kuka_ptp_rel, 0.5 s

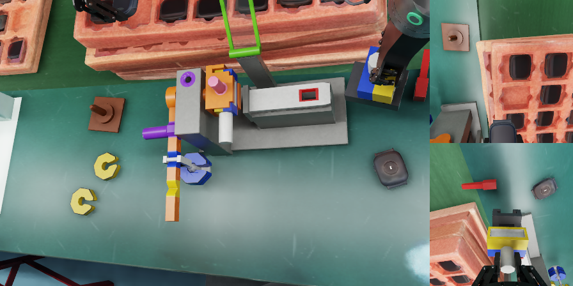R joints 117 62 -132 -112 -128 -45 -42, 366 -206 175, 6 25 -97, -97 26 1, 20. L joints -119 28 136 -81 122 -26 55, 473 151 217, 2 -18 -98, 100 -1 2, 40. Camera 149 -197 696, 21 34 -92, 8 -94 -34

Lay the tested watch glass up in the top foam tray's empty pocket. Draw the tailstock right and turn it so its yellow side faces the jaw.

R: PTP_REL {A1 -10.69, A2 3.28, A3 13.62, A4 -4.03, A5 45.13, A6 -15.44, A7 48.88}
R: GRIP(0.0)
L: PTP_REL {A1 10.22, A2 -0.32, A3 -3.23, A4 9.99, A5 6.43, A6 5.05, A7 1.35}
L: GRIP(24.9)
